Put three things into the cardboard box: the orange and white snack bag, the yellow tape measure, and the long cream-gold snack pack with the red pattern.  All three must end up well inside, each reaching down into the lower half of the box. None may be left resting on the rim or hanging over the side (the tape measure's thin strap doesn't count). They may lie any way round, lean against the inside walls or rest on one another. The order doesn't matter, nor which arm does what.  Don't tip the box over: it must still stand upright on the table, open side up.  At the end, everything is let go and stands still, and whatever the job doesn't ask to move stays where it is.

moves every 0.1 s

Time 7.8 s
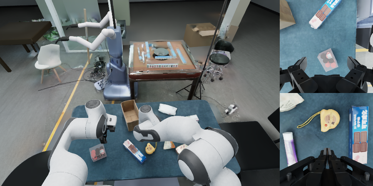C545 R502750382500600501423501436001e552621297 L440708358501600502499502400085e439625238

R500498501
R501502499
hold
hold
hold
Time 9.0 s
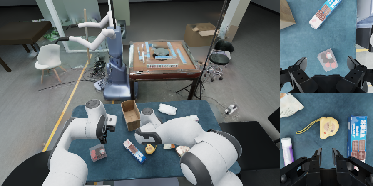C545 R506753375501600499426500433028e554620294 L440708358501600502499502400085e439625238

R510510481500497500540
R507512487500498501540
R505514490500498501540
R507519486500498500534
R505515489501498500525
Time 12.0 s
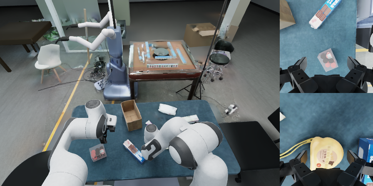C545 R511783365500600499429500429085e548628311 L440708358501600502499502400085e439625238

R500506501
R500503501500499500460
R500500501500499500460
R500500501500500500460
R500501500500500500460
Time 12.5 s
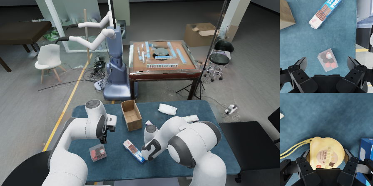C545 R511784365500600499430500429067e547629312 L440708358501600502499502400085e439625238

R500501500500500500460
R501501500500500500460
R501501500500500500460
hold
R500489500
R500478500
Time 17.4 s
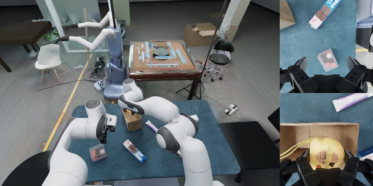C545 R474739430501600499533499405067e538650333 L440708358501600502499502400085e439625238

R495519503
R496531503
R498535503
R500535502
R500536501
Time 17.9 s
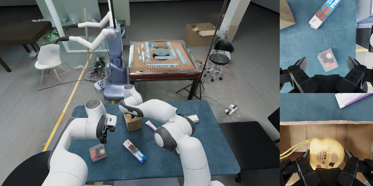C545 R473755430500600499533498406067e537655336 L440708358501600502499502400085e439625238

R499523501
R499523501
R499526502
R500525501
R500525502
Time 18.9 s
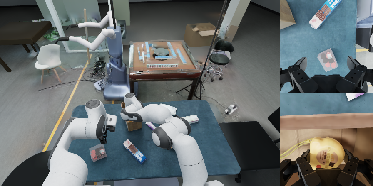C545 R473775430500600499533499406067e535664341 L440708358501600502499502400085e439625238

R500512501
R500512502
R500507502
R499506501
R499507501
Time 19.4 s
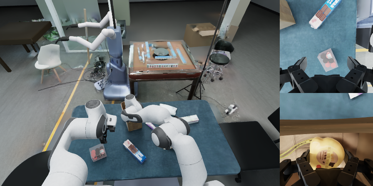C545 R474779430500600499533499406067e534666341 L440708358501600502499502400085e439625238

R499509501
R500505502501500500514
R500502502501500500512
R500501501500500500512
R500501500500500500507
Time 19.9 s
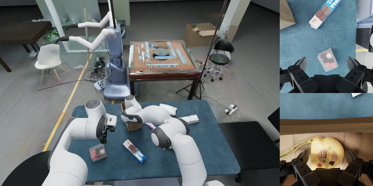C545 R473781431500600499533499406079e534667342 L440708358501600502499502400085e439625238

hold
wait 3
R500489501
R500477500
R501458499
R501450497
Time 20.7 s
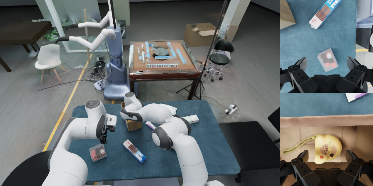C545 R473772431500600500533500406080e535663340 L440708358501600502499502400085e439625238

R501445498
R501445498
R501444498499499500505
R503443497499499500505
R513460490499495500500
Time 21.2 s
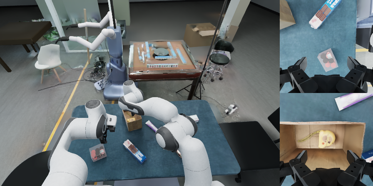C545 R474740431500600500535500406085e539650333 L440708358501600502499502400085e439625238

R523478483499491500500
R528489479499490500500
R528493479500489500500
R528496478500488500500
R529503477500488501500
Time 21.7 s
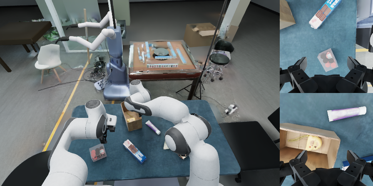C545 R489735422501600499553499416085e547637324 L440708358501600502499502400085e439625238

R520503485500493501500
R520501485500493501500
R522503482500489500500
R531505477500488501500
R521503484500492501500
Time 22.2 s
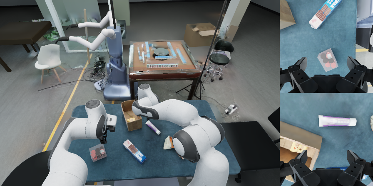C545 R502737414500600499567499426085e553630316 L440708358501600502499502400085e439625238

R518504485500492501500
R521506483500490500500
R531508478500489500500
R521504484501492500500
R517504485500492501500
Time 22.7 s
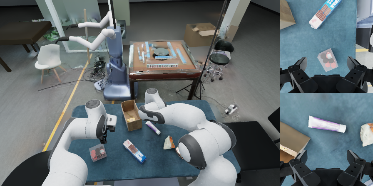C545 R513740406501600499579499439085e557625308 L440708358501600502499502400085e439625238

R521507483500489501500
R532509478500488501500
R521505485501493500500
R517505485500493500500
R521506484500489500500
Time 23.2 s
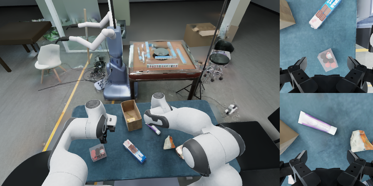C545 R525743399501600499589499454085e559622302 L440708358501600502499502400085e439625238

R532509478500488500500
R522505484501493501500
R517505485500493501500
R522507484500489500500
R531510479500488500500
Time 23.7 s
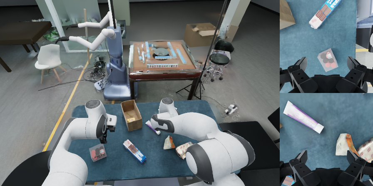C545 R539747390501600499596499472085e561620295 L440708358501600502499502400085e439625238

R521506485501493500500
R515510487500493501500
R517515487500491500500
R522519485500492500500
R518515488501494500500
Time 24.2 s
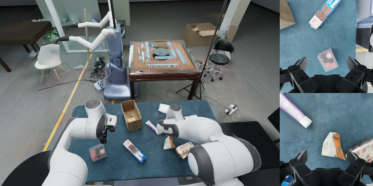C545 R549754384500600499599499486085e562619293 L440708358501600502499502400085e439625238

R508513493500496500500
R505513497
R502513499
R503510499
R503508498500499500500
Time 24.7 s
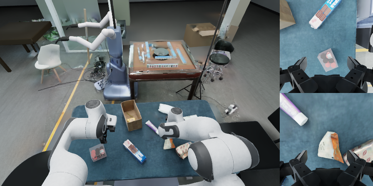C545 R551759382500600499599500489085e563620296 L440708358501600502499502400085e439625238

R502507498
R502508499
R502507499
R502506499
R502504499
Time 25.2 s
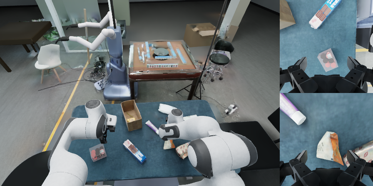C545 R552763382500600499599500489085e563621298 L440708358501600502499502400085e439625238

hold
hold
hold
hold
R501509499500502500500
R502517498500504500500
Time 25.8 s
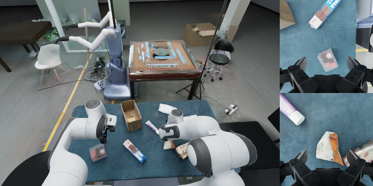C545 R552765381500600499599500487085e564621300 L440708358501600502499502400085e439625238

R502526498500504500500
R502526499
R501515500
R500513501
R500512501
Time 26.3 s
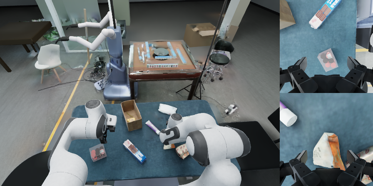C545 R553774381500600499599500485085e565625308 L440708358501600502499502400085e439625238

R499517501
R500514501
R500509502
R500507501
R500508501
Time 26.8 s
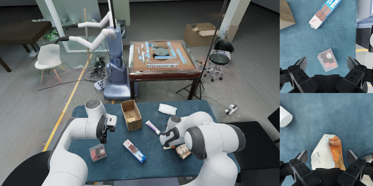C545 R553781381500600499599500485085e566627314 L440708358501600502499502400085e439625238

R500506501
R500505501
R500506500
R500505500500500500460
R500503501500500500460
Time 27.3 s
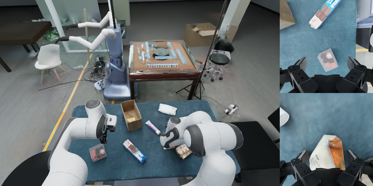C545 R553783381500600499599500485076e566629316 L440708358501600502499502400085e439625238

R500499502500501500460
R500500501500501499460
R500500499500500499460
R500501499500500500460
R500501499500500500460
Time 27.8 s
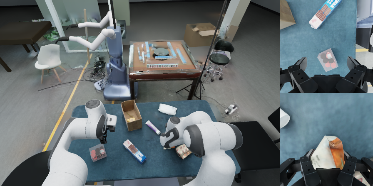C545 R553783381500600500599500484054e565629316 L440708358501600502499502400085e439625238

R500501499500500500460
hold
hold
R500488499
R500475500
R498455502
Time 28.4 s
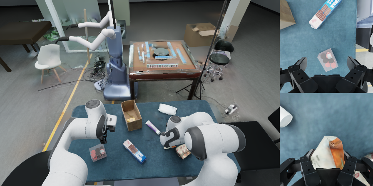C545 R553777381501600500599499484054e565626312 L440708358501600502499502400085e439625238

R495446505500502500490
R484448511499507500490
R475453518499511499490
R465462527499514498490
R461467529499516498490
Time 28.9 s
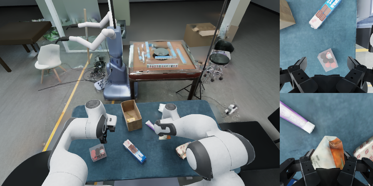C545 R541754389502600499594498466054e561621298 L440708358501600502499502400085e439625238

R461471530499516498490
R461471531499516498490
R468475527499514498490
R472479523498512498490
R476482520499511498490
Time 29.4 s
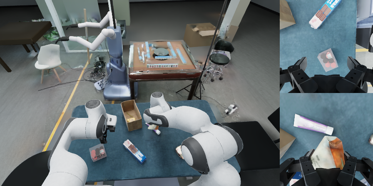C545 R524743400504600496583494445054e558623304 L440708358501600502499502400085e439625238

R484487515499507499490
R481488514499507499490
R479489517499510499490
R470485523499511499490
R480488515499507499490
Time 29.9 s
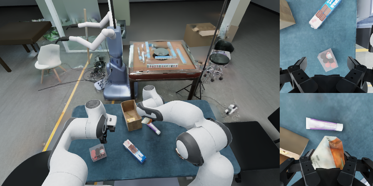C545 R512738408505600494572492431054e556627312 L440708358501600502499502400085e439625238

R482492515499507499490
R478494518500510499490
R468492524499511498490
R480492516499507499490
R483494516499507499490
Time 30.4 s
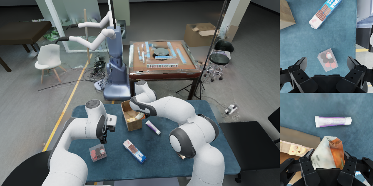C545 R500735416506599491560489421054e550635322 L440708358501600502499502400085e439625238

R479497518499510499490
R467498523499511499490
R478498517499506499490
R483497516499506499490
R481497517499509500490
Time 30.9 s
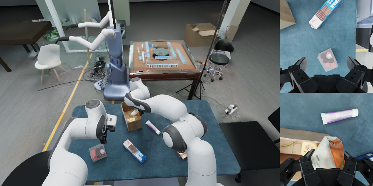C545 R489736425506599489546487412054e545644331 L440708358501600502499502400085e439625238

R473499520499509500490
R478500515499507500490
R491495509500504500490
R492495507500503500490
R491496506499503500490
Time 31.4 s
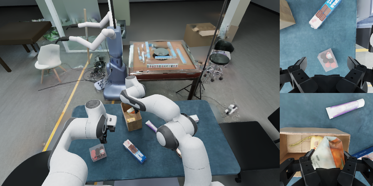C545 R481737430506599487537486408054e539654337 L440708358501600502499502400085e439625238

R488498508499503500490
R491497507500503500490
R493496506500503500490
R494495505
R493497505500502500490
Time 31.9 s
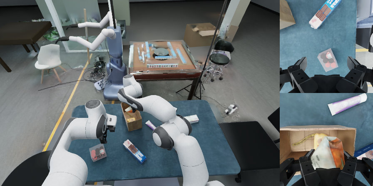C545 R477738432506599486533485407054e535661339 L440708358501600502499502400085e439625238

R493497505500503501490
R495496504
R497495502
R499495501
R499495500
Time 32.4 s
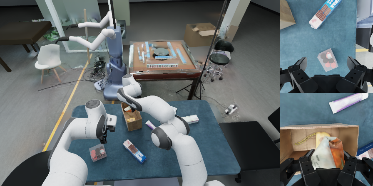C545 R475738434505599486531485406053e534664340 L440708358501600502499502400085e439625238

R500495500
R500496500
R499496500
R500497500
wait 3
R500509499
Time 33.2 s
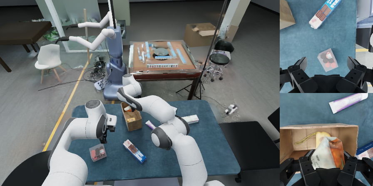C545 R475737434505599486531485406053e534664340 L440708358501600502499502400085e439625238

R501519498
R501531497
R502534496
R501535496
R501534496
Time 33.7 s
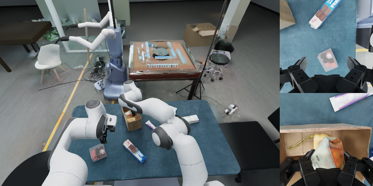C545 R476753432504599486531485406053e535664341 L440708358501600502499502400085e439625238

R501522498
R501519498
R501517499
R500522498
R500515500
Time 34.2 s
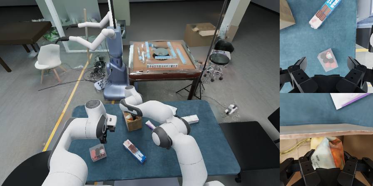C545 R476764430504599486531485406053e535666342 L440708358501600502499502400085e439625238

R500509500
R500508500
R500511499
R500511500
R500507500
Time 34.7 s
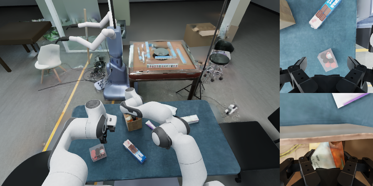C545 R477768429504599486531485406053e535667342 L440708358501600502499502400085e439625238

R500506500
R500508500
R500508500
R500505501500501499520
R500502501500501499520
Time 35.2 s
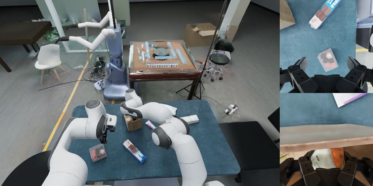C545 R477771429504599486531485406053e535668343 L440708358501600502499502400085e439625238

R500501501500500500520
R499501501501500500514
hold
hold
hold
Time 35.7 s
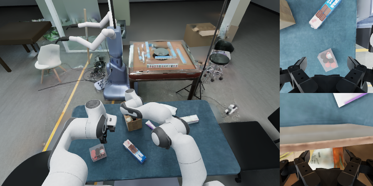C545 R477771429505599486530485406073e535668343 L440708358501600502499502400085e439625238

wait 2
R500488502
R499477503
R499459505
R498452506
R497447507499500500512
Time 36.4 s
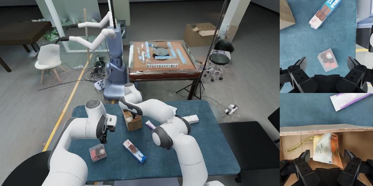C545 R476754432505599487530486406075e536663340 L440708358501600502499502400085e439625238

R497446507499500500512
R510453498499499502509
R524460489499498503500
R535480482499499504500
R532495481500499505500
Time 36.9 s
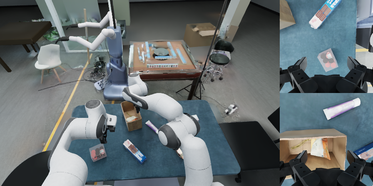C545 R486734429502599486532486406085e542650335 L440708358501600502499502400085e439625238

R528506480500498504500
R518503486500499503500
R518498487500499503500
R522500485500499504500
R532503480500499504500
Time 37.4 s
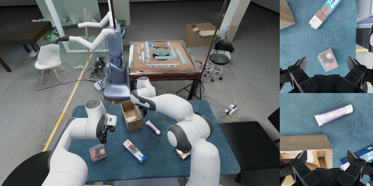C545 R499735422497599486534488407085e551639327 L440708358501600502499502400085e439625238

R521500487500499503500
R516501487500499503500
R520503486500499504500
R533504481500499505500
R522501487500499503500
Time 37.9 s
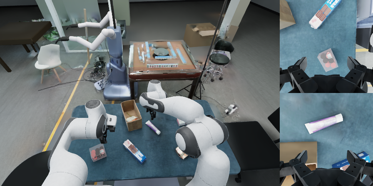C545 R513736415492599485536489407085e558631319 L440708358501600502499502400085e439625238

R515502487500499503500
R519505486500499503500
R533506481500499504500
R522503488501499503500
R515503489501499504500
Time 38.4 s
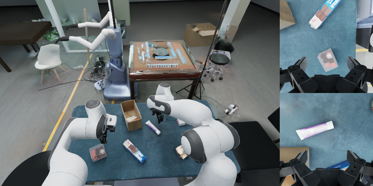C545 R524738408488598485538491408085e561627312 L440708358501600502499502400085e439625238

R519505486500499504500
R533507481500499504500
R522504489
R515504489500499503500
R519506486500499504500
